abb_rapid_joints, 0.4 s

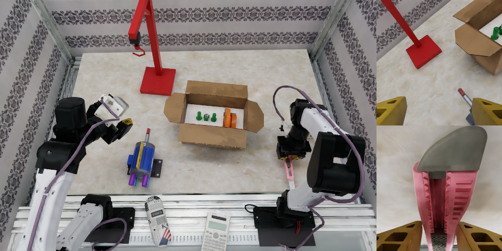R joints -10 90 53 -63 2 -9, 204 -347 46, -18 -2 -98, -1 -100 2, 29. L joints -5 46 58 -45 19 32, 247 217 290, 74 -41 -53, -62 -73 -30, 56. Camera -169 3 956, 49 2 -87, 0 -100 -2
T_ROB_R: MoveAbsJ [-9.5,90.2,52.9,-62.8,2.3,-8.7], vmax, fine, tool0;
T_ROB_R: g_MoveTo 29.1;
T_ROB_L: MoveAbsJ [-4.9,45.7,57.8,-45.5,18.9,32.1], vmax, fine, tool0;
T_ROB_L: g_MoveTo 56.0;

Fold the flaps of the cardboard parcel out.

T_ROB_R: MoveAbsJ [-9.6,90.3,52.5,-63.8,2.1,-8.8], vmax, fine, tool0;
T_ROB_R: g_MoveTo 0.0;
T_ROB_L: MoveAbsJ [-5.4,45.7,57.7,-45.4,18.9,32.1], vmax, fine, tool0;
T_ROB_L: g_MoveTo 57.0;
